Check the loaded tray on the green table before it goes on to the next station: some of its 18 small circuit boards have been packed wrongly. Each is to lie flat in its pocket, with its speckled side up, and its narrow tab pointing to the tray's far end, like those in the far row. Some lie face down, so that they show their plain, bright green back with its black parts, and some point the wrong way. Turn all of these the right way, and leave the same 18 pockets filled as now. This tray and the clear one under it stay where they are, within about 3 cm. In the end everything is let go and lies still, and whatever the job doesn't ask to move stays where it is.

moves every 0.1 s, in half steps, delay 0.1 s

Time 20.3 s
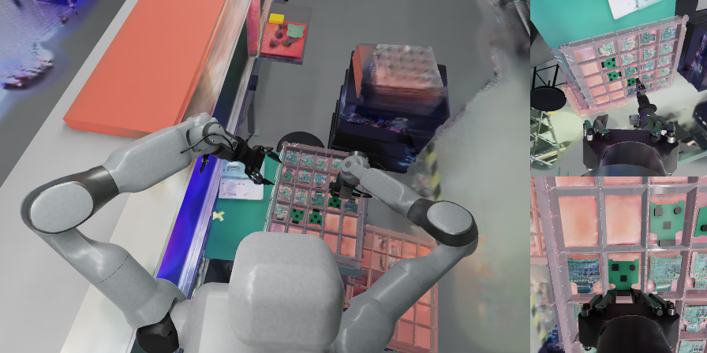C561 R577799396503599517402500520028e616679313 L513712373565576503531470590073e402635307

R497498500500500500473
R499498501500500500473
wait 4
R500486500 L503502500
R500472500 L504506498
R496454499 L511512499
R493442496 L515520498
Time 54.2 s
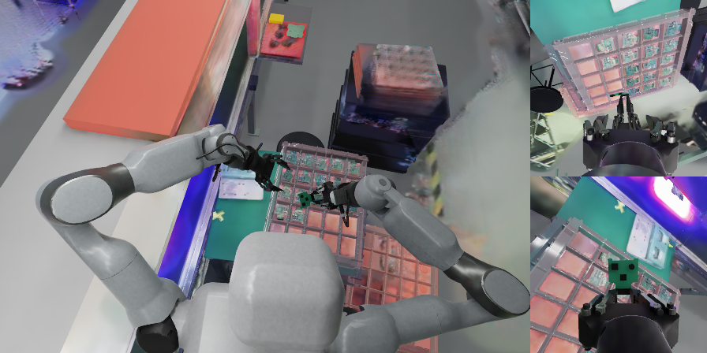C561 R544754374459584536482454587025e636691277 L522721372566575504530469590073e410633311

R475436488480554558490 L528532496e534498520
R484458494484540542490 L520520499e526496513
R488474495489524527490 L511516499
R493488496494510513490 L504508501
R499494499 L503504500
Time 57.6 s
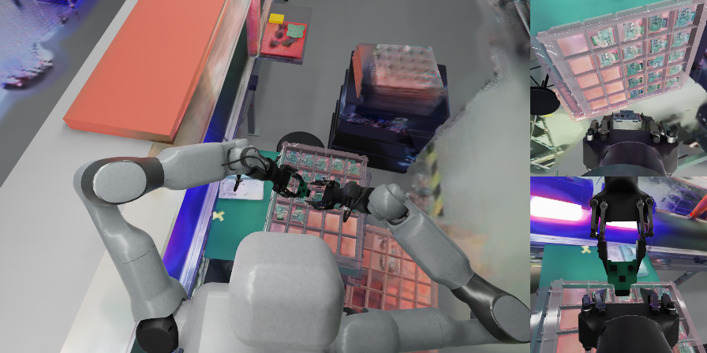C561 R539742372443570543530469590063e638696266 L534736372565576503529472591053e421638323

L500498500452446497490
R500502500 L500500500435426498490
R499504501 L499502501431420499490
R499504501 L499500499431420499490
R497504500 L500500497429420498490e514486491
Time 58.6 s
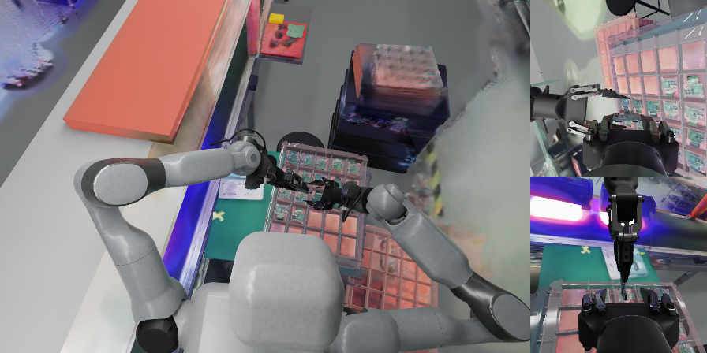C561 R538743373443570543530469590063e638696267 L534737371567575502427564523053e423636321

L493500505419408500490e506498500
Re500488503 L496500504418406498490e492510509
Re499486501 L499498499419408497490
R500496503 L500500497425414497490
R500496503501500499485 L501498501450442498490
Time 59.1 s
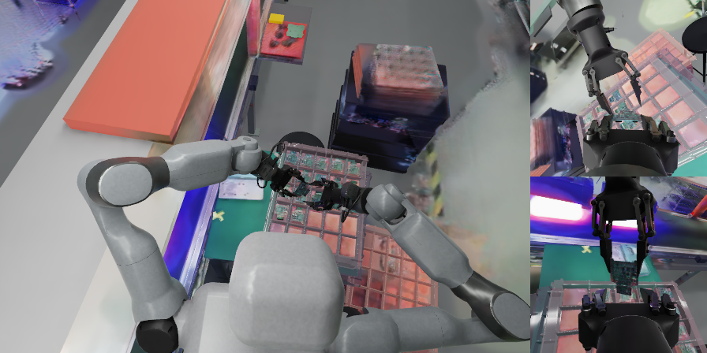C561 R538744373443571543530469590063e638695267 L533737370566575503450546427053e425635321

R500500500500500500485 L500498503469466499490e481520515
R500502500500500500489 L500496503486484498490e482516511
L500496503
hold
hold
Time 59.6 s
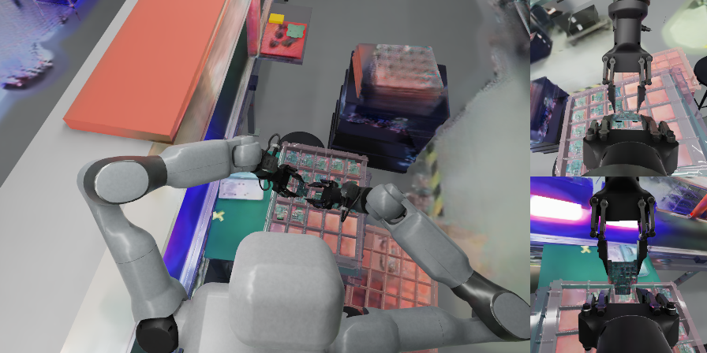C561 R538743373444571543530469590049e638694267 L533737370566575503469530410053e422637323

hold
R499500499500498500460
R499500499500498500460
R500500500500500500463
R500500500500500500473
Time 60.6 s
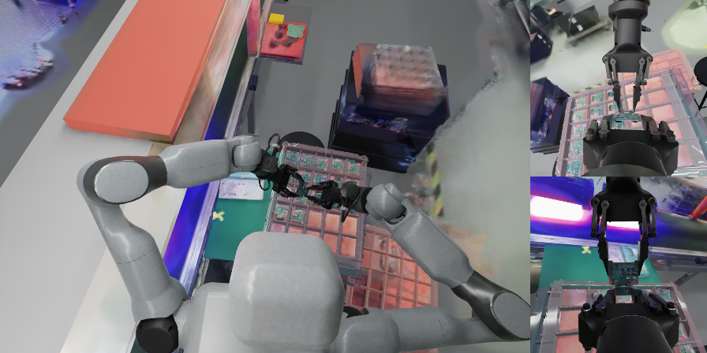C561 R538743373443570543530469590028e638694267 L533737370566575503469530410061e422637323

L500500500500500500506
R507508501 L484482499e474506496
R513516501 L469466499e461500483
R528540501504490487490 L445432498
R537558504510480474490 L425412494
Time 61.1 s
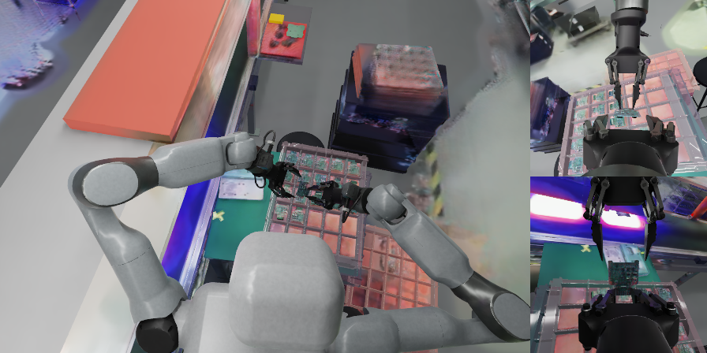C561 R539746373444571543527467591028e638694268 L528732370566575502469530410073e416637320

R537568507516464458490 L412398501
R533574503519450447490 L412400499
R529574504516442441490 L412398501
R526576504513440441490 L411396503
R522576506509438443490 L419406503e466490439
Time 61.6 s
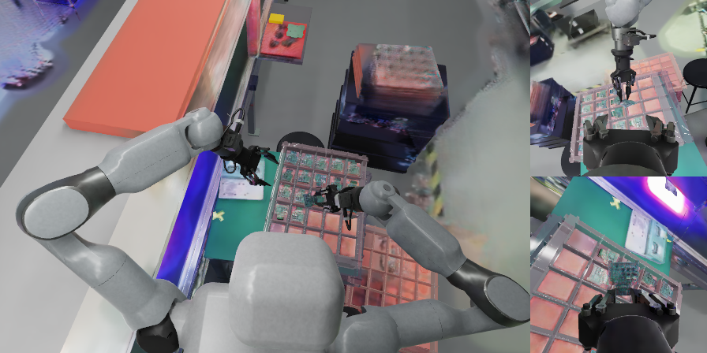C561 R549762375462585536474453584028e636690276 L507707368566575502469530410073e401634304

R521578503503436443490 L429416503e478490447
R519578503500434446490 L451444504
R516580503496432448490 L468464506
R513574501491434451490e441458598 L486486501
R507566501491434454490 L494494503
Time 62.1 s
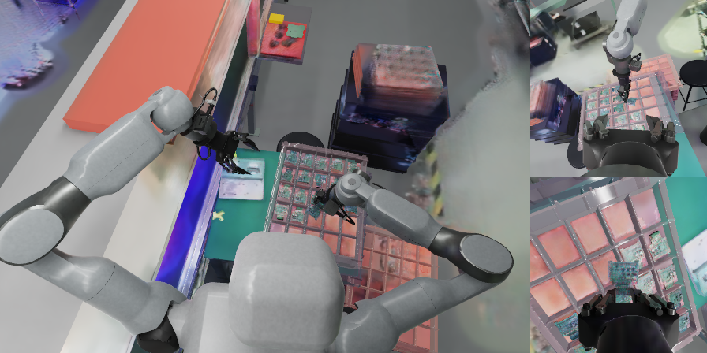C561 R554781376488596524415478548028e628681296 L494692368566575503469530410073e395633294

R504546501493450466490
R500532497492468479490
R501514499495484490490
R500506500498496496490
hold
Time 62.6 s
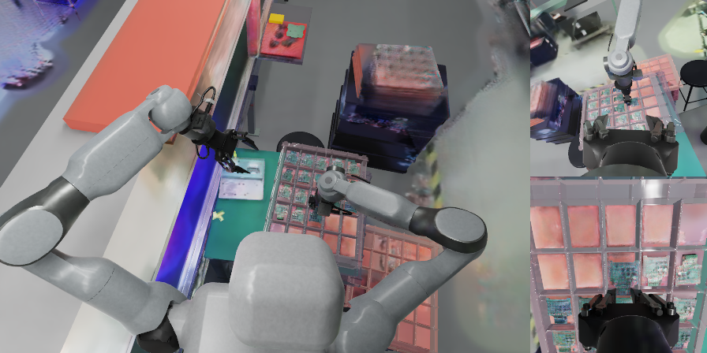C561 R554789376502598517402499519028e618676309 L494691368566575503469531410073e395633294

hold
hold
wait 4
R501514501
R503526503
R503534500
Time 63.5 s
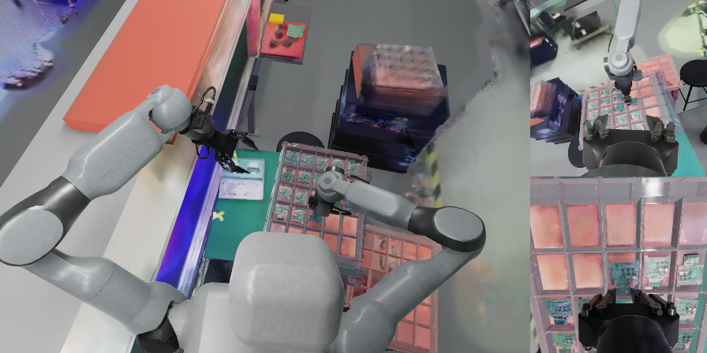C561 R555791376503598517402500519028e618677310 L493691368566575503469530410073e395633294

R501534499
R500528497
R500520500
R500510500500500500516
R500506500500500500516
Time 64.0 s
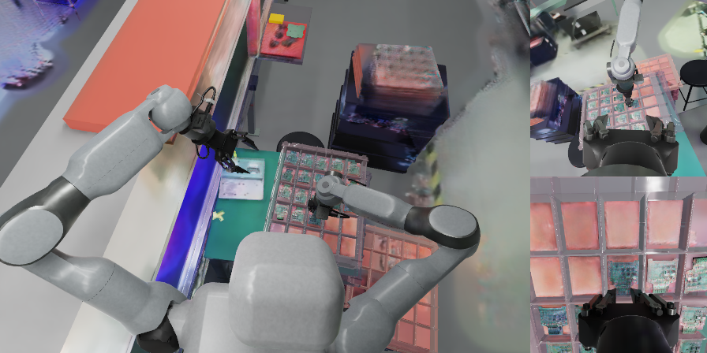C561 R555798376503599517402500519029e617679312 L493691368566575503469530410073e395633294

R499502501500498500514
R499502501500498500505
hold
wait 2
R500484500
R500468500
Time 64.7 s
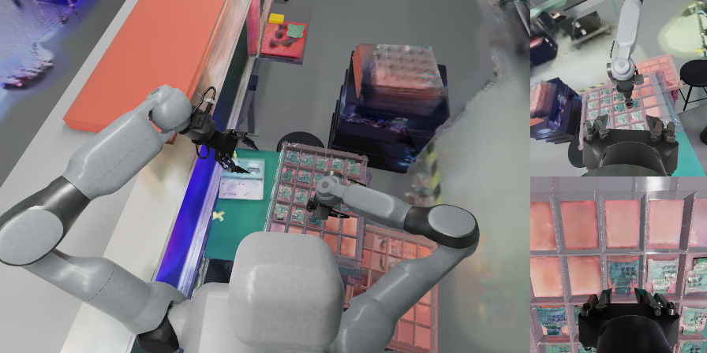C561 R555798376503599517402500519044e617679312 L493691368566575503469530410073e395633294

R499454501
R500450503
R490464502507520507500
R482478502511540512500
R470488492512566522500
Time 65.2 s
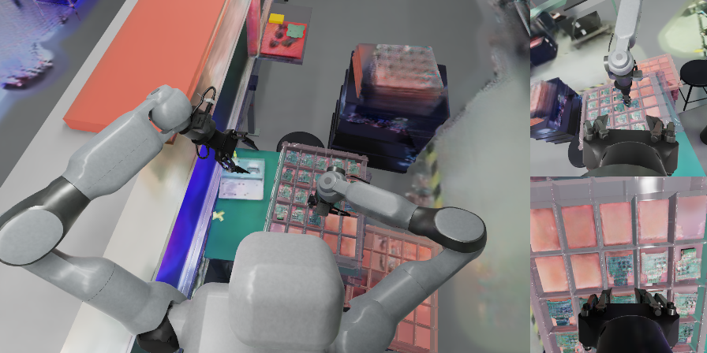C561 R554789377502598519404497529044e619677309 L493691368566575503469530410073e395633294

R461486492516586530500
R452490484513588536500
R451492485510588536500
R453494487506588538500
R451496485503586538500
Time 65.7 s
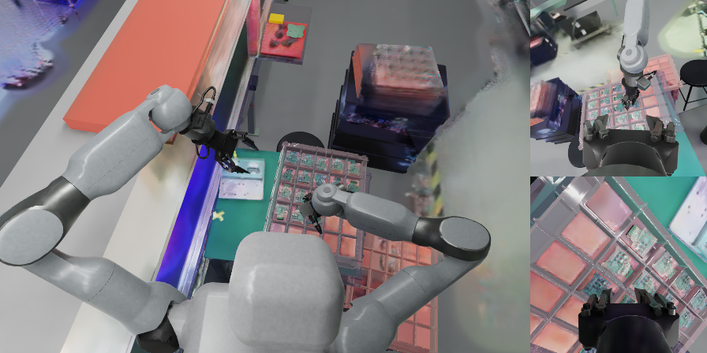C561 R544786376495595532456469584044e621681307 L493691368566575503469530410073e395633294

R463494493502592531500e380318543
R473488503500610533500e383352542
R482492505497630533500e402404543
R485498502490644534500e420446546
R484506497483656533500e418466555
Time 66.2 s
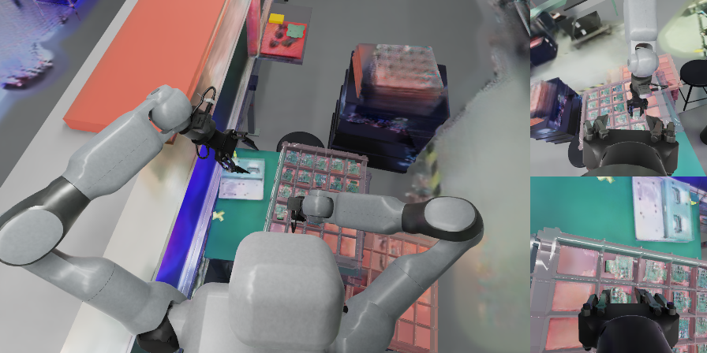C561 R530786374485593535513467594044e609663313 L493691368566575503469530410073e395633294

R482512490478662534500e412478561
R479518484472670528500e408492568
R479526476466672526500e414516574
R482530470463672523500e449572578
R482532460461666519500e508700575
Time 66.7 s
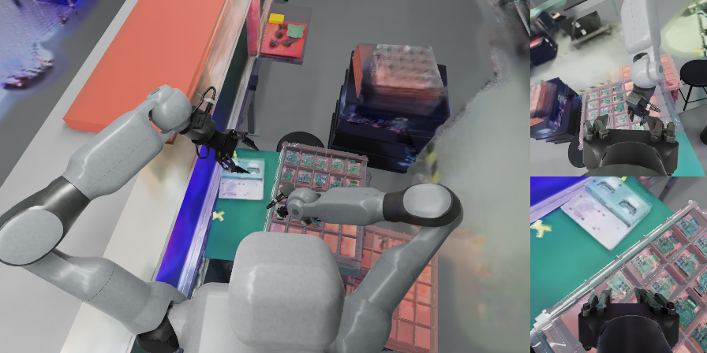C561 R523786377490593536582487555044e599664322 L493691368566575503469530410073e395633294

R485530451462632515500e525722558
R483530441465596514500e524698536
R485522462479546511500e513610509
R489510488493510507500
hold
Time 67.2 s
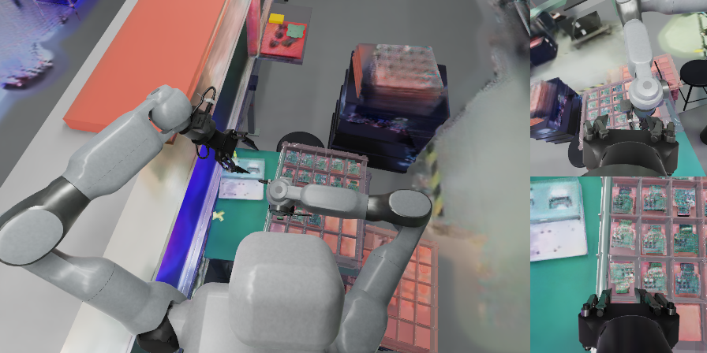C561 R520790370504598521599499486044e599693331 L493691368566575503469530410073e395633294

hold
hold
hold
R500514500
R500528500
R501536499
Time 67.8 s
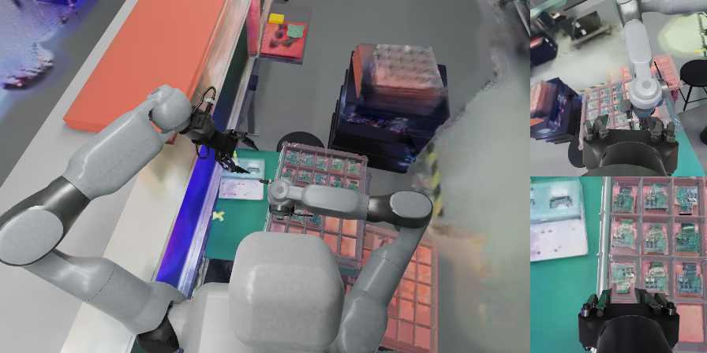C561 R520791370503598521599500486044e600695331 L493691368566575503469530410073e395633294

R501536499
R500528500e497532503
R500520500e499532501
R499510499500500500460
R503506500500502500460
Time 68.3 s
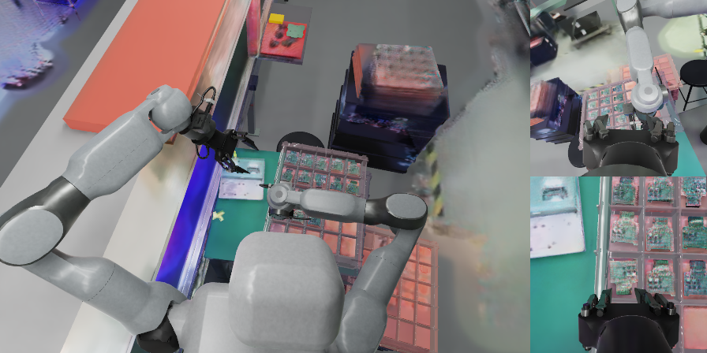C561 R520798370503598521599500486038e600700331 L493691368566575503469530410073e395633294

R503502503500502500468
R501500501499500499473
R501500501499500499473
R501500501500500500473
hold
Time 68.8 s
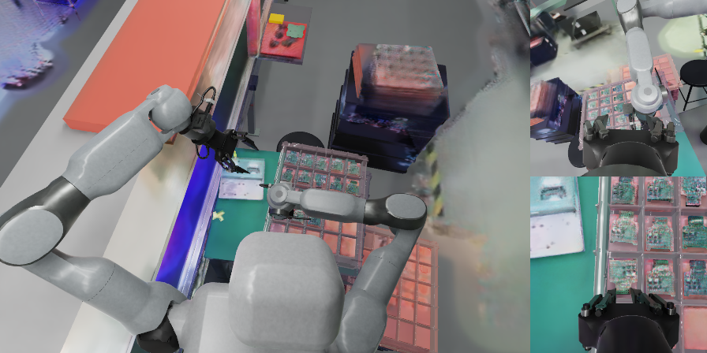C561 R520798370503598521599500486028e600700331 L493691368566575503469530410073e395633294

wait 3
R500488500
R500476500
R500462500
R499454501
R499458504503480497490
R499466507504460496490
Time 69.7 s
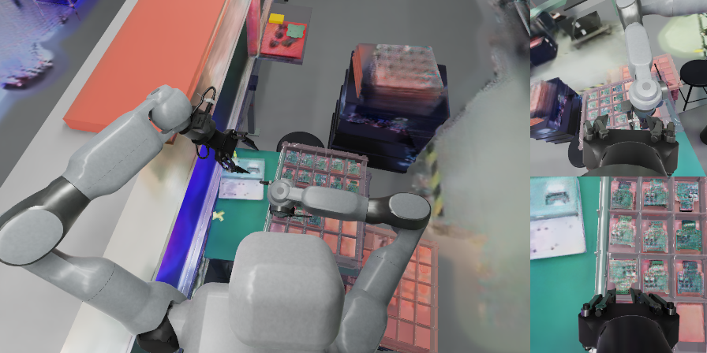C561 R520792370503598520599499489028e601697330 L493691368566575503469530410073e395633294

R499474510507436493490
R503476511508416491490
R505478513509410487490
R509480517511412485490e469316477
R505484518506410484490e408230473
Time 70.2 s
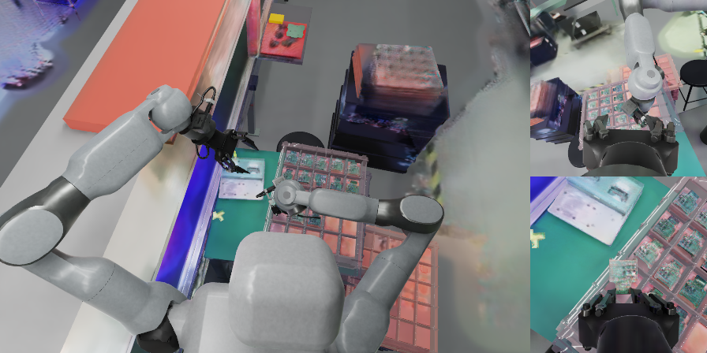C561 R518786373495596526585491552028e604689327 L493691368566575503469530410073e395633294

R527476530511396473490e376224464
R543476536511382464490e389292462
R553480534509374460490e405350465
R552490529504370457490e408390473
R551498524499368456490e412422487
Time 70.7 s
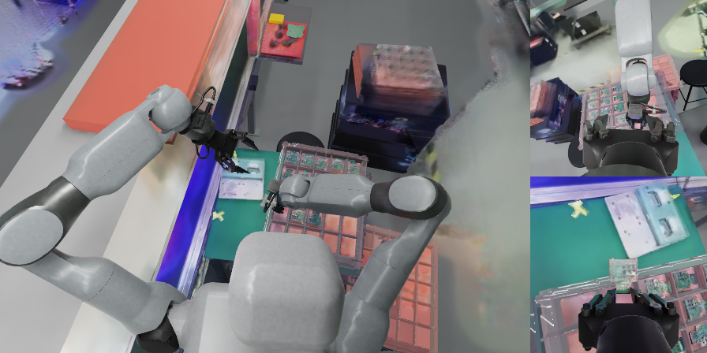C561 R515784378485595526530479593028e589655324 L493691368566575503469530410073e395633294

R546506523495368458490e424456504
R542512522492374461490e439488517
R532516521489384468490
R515520519486402479490
R503518511484410488490e489550539
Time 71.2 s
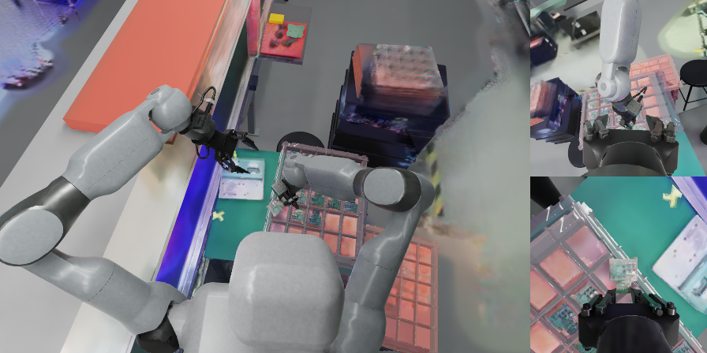C561 R520786382492599507430489570028e575649326 L493691368566575503469530410073e395633294

R502516507481412491490e503566541
R493510507486436498490
R493508507492460500490
R493504502494482500490e509528514
R494502503e512522508
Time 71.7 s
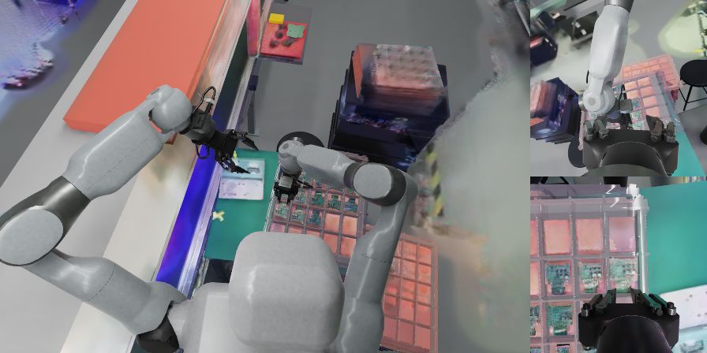C561 R521789382498600492402500520028e573658332 L493691368566575503469530410073e395633294

R493500502
hold
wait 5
R502508504500496500490
R503516508500494500490
R500526506e518536510
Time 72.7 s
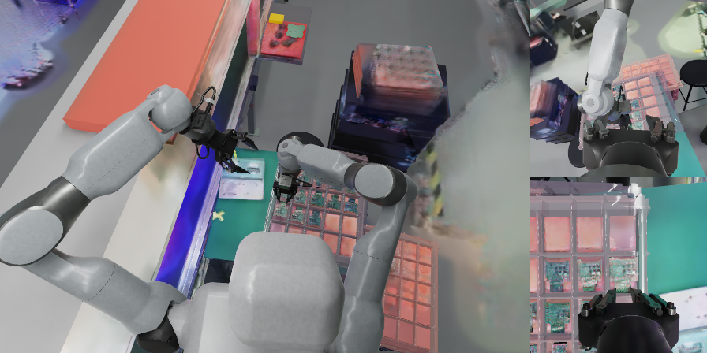C561 R520789383498600491402500518028e575662334 L493691368566575503469530410073e395633294

R497532500e522544512
R494532495
R498528496
R499520499
R500516500e516528503
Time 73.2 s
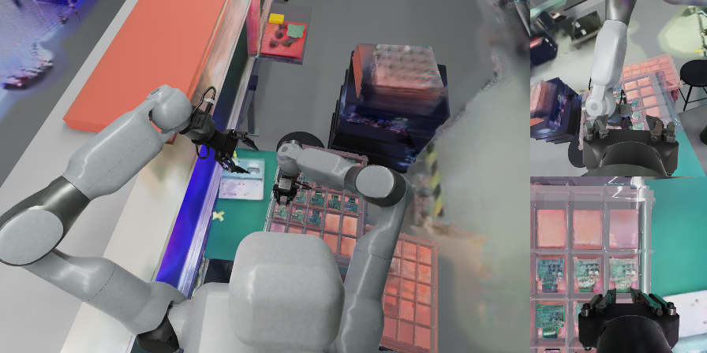C561 R520796384498600491401499517028e577669336 L493691368566575503469530410073e395633294

R500510500500500500516e519528503
R499506499500500500516
R499504499500500500514
R499500499500500500505
hold
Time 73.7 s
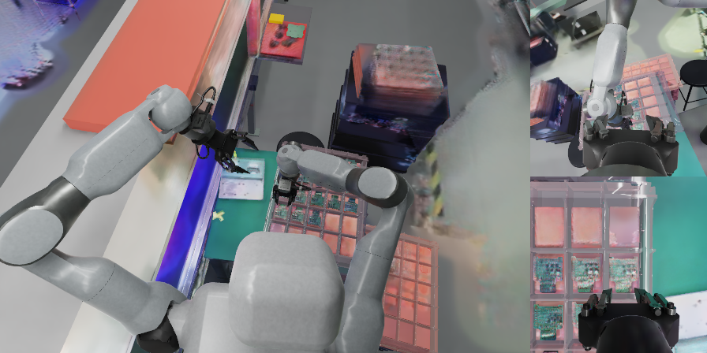C561 R521798384498600491401500517043e579672337 L493691368566575503469530410073e395633294

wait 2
R499484499
R499468499
R497456503
R500452503e521490489
R509466508507520501500e533494484
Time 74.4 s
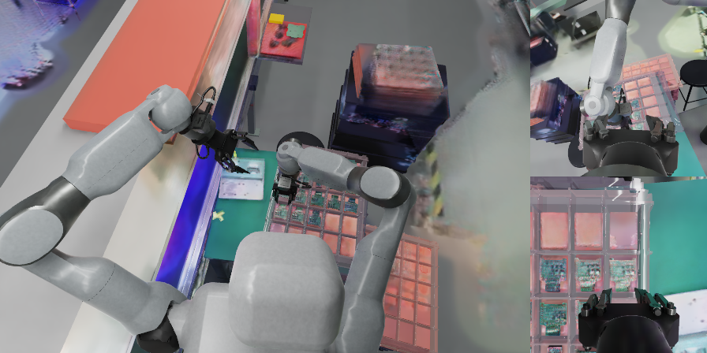C561 R521792383499600491401500517043e581670335 L493691368566575503469530410073e395633294

R516482515511542502500
R535488518517568502500
R545486525521588503500
R552486523520596508500
R552490523519596512500
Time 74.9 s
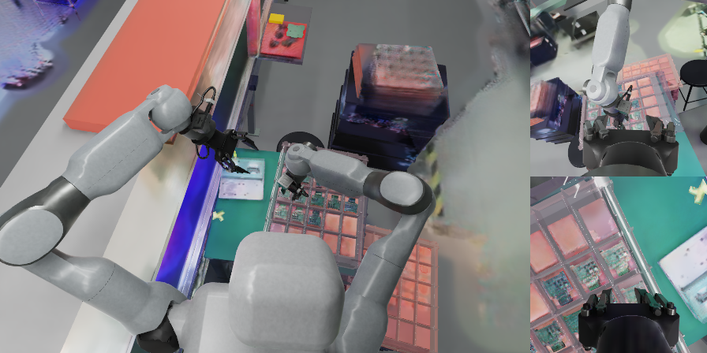C561 R527787390497600507426493567043e591667329 L493691368566575503469530410073e395633294

R554492524516596515500
R549494523514594518500
R548498525511594521500
R548502522507594522500
R561500528504594520500
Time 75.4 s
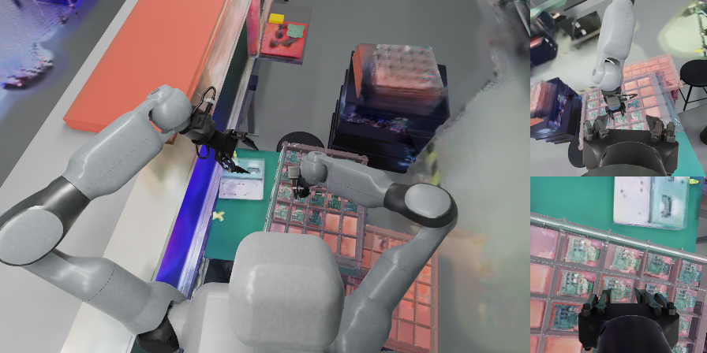C561 R539786396495597523505477597043e601669323 L493691368566575503469530410073e395633294

R566498538504602517500e442422496
R573500542501610517500e451450504
R576504542498616520500e466476507
R574508540495618520500
R571512538491618519500
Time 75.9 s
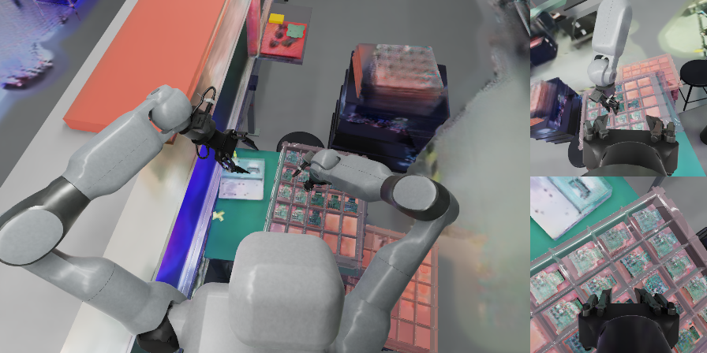C561 R551787402498597526576485563043e594659323 L493691368566575503469530410073e395633294

R555514528490612518500e470508524
R544514526491606516500e521560519
R532510518492578509500
R513512506493552510500
R500512500496526513500
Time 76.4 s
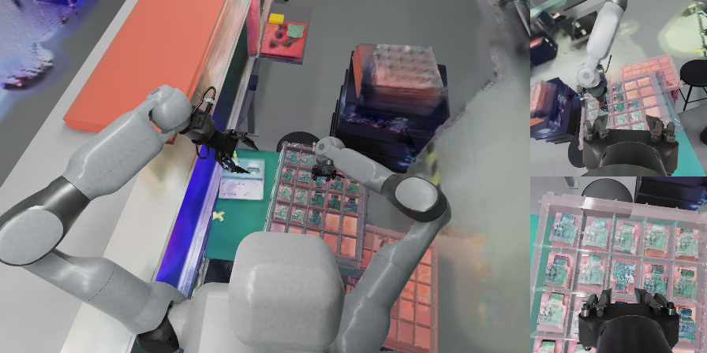C561 R563788408507598519599495489043e599671326 L493691368566575503469530410073e395633294

R493512496499508510500
R500504497
hold
hold
hold
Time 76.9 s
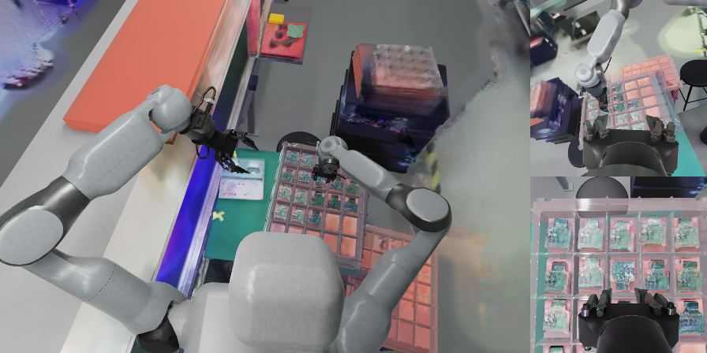C561 R562790407504598517598500482043e606684324 L493691368566575503469530410073e395633294

hold
R501514501
R500528503500502500500
R503536500
R501538499e500538506
R499528499e503538503
R497522497
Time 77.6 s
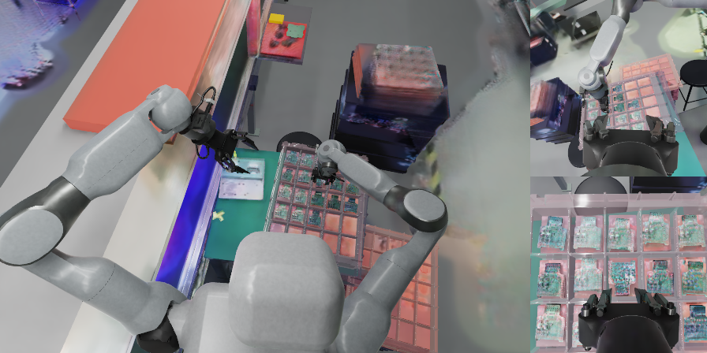C561 R562796408504598518598499481043e606688325 L493691368566575503469530410073e395633294

R501512499499500499460
R503506500499500499460
R501502501500500500468e503514500
R500502500500500500473e504512498
R501502499500502500473
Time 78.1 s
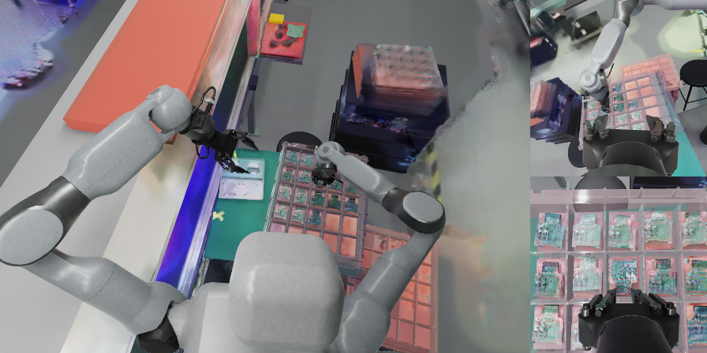C561 R562798408504598518598499481028e607692325 L493691368566575503469530410073e395633294

R501500499500500500473
hold
hold
hold
R500488500
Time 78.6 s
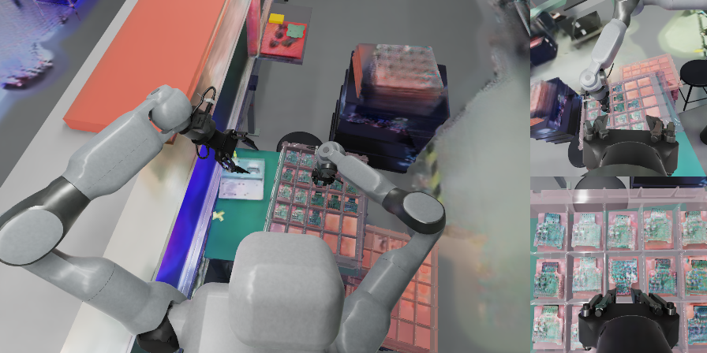C561 R562798408504598518598500481028e607692325 L493691368566575503469530410073e395633294

R500476500
R499460501
R499452504
R499458507504480498490e514498488
R498468509508460494490e495438490
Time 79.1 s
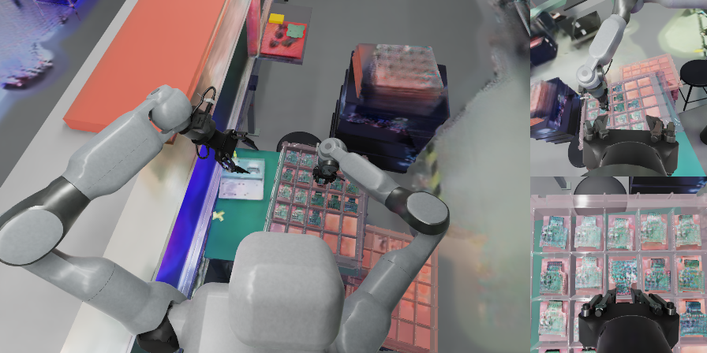C561 R563791407504598517599498484028e607687324 L493691368566575503469530410073e395633294

R496476507512436489490
R512470508517414478490
R522462512518398468490e426348487
R523466507515394465490e452400481
R516474506512396463490e462434485
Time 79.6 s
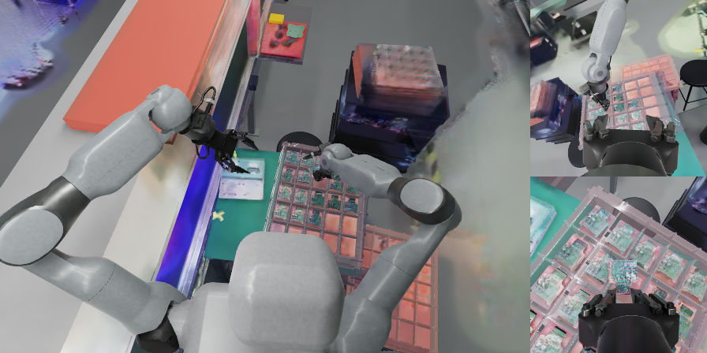C561 R561787411500595531588486545028e599663322 L493691368566575503469530410073e395633294

R509480511511400464490
R506484511507404463490
R508486515504410463490e446460505
R508490518500410462490e441468511
R512490522498412460490
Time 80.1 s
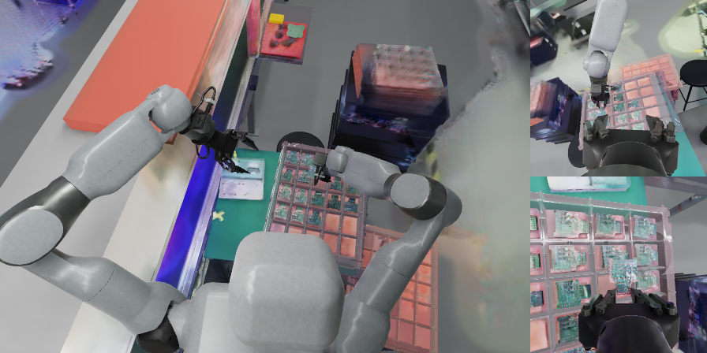C561 R562783414498593537514464592028e589652321 L493691368566575503469530410073e395633294

R510494525494412462490
R508498524490410464490
R510504522488408465490e476520527
R509510517486410465490e487530526
R501512511483412474490
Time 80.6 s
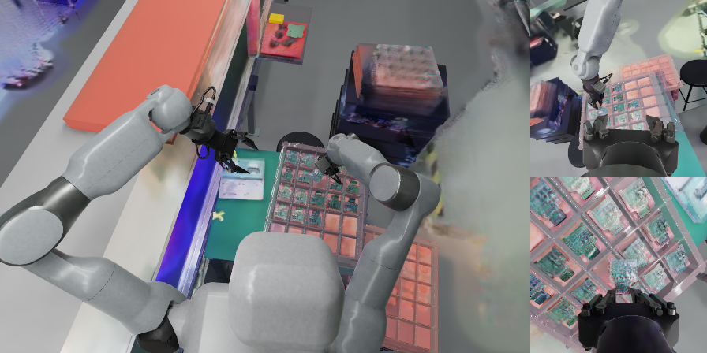C561 R564783418501596528430480569028e579651326 L493691368566575503469530410073e395633294

R499510510482412475490
R502506510486436482490
R500504508491460489490e513530512
R497500506497480494490e524522503
R493498505
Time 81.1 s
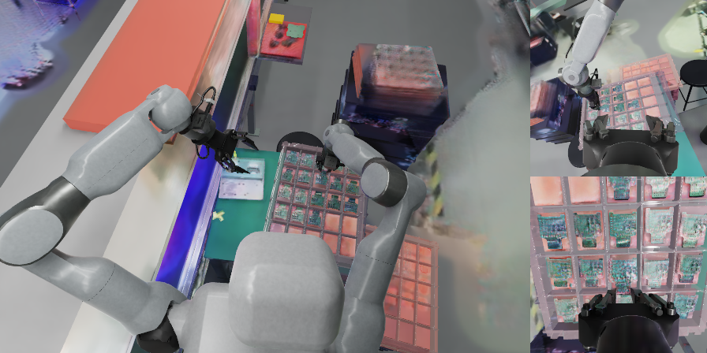C561 R564786418504599517402500520028e577658331 L493691368566575503469530410073e395633294

hold
hold
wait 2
R502508504
R502518507
R500534506
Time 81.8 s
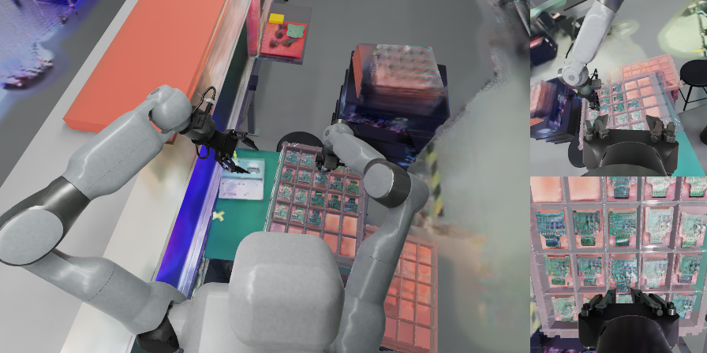C561 R564787419503598517402500519028e579660331 L493691368566575503469530410073e395633294

R499542501
R497542500e515534511
R499536504e515536511
R497528506
R499522501
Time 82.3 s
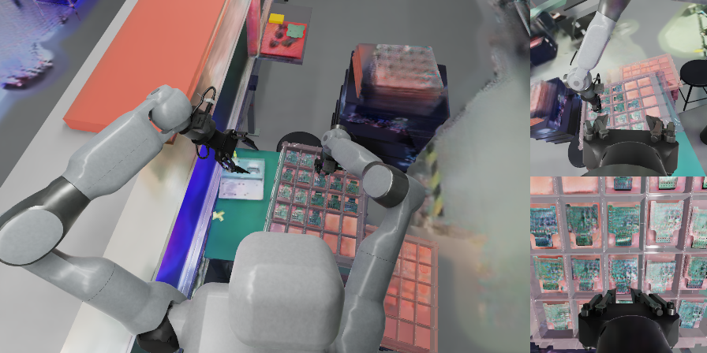C561 R564795420504598517402500519028e581666334 L493691368566575503469530410073e395633294

R497514500499500501516
R497510497499500501516
R497506497500500500514
hold
hold
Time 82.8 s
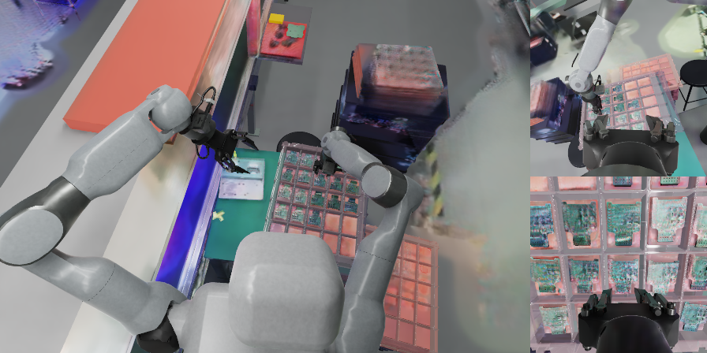C561 R564797420503598517402500519043e581668334 L493691368566575503469530410073e395633294

hold
hold
R499484501
R499468501
R499448501
R500436500
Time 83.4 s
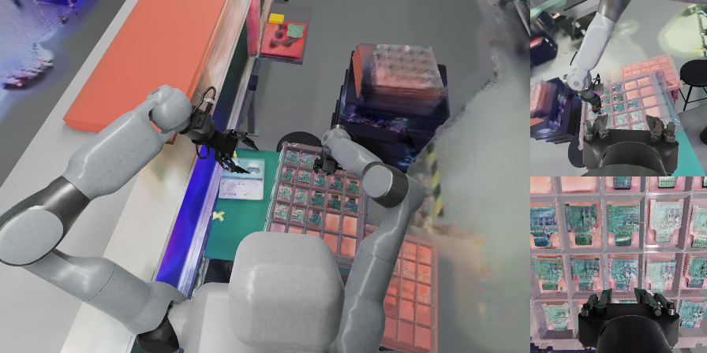C561 R564793420504599517402500519043e581665333 L493691368566575503469530410073e395633294

R503412500506500500500e525454466
R507394501511500499500e535444453
R506396500520500499500
R510406498525500496500
R507436490518500498500
